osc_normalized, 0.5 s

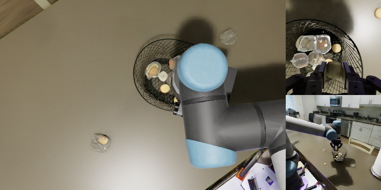R 455 -87 142, 0 0 -100, -63 78 0, 23. Camera 412 60 1004, 10 -7 -99, -57 -82 0

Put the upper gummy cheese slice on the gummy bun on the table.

[-0.222, 0.051, 0.149, 0.000, 0.000, 0.000, 0.46]
